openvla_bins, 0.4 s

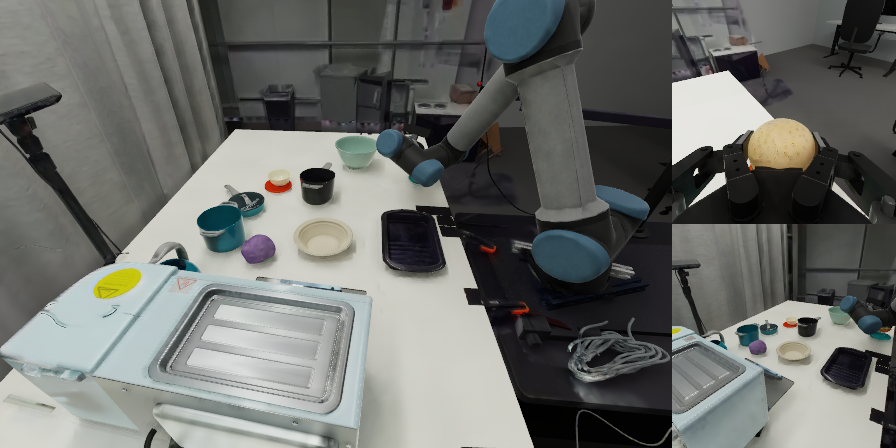R 319 -230 1104, 60 -2 80, 73 41 -55, 63. Camera 564, 0 -80 -60

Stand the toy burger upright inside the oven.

128 128 128 128 128 128 70
